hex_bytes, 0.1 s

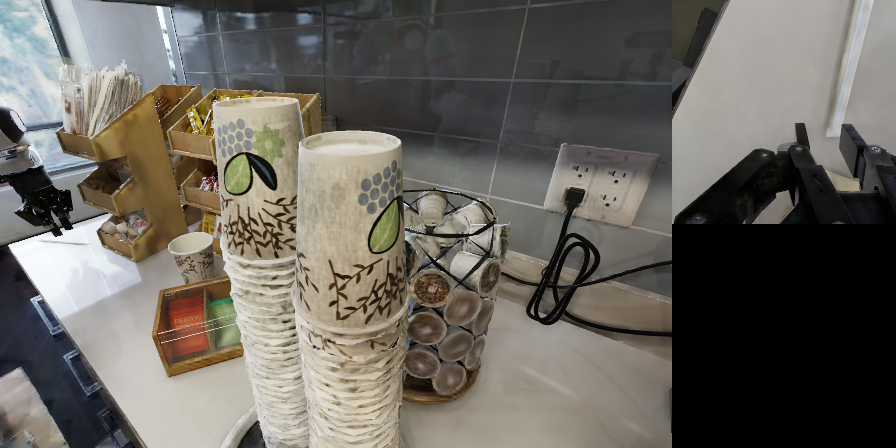R -737 394 765, 18 98 -2, 11 0 99, 30. Camera 456, -1 46 89, 100 2 0

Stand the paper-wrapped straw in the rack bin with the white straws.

81581C80E8077F681BA9C
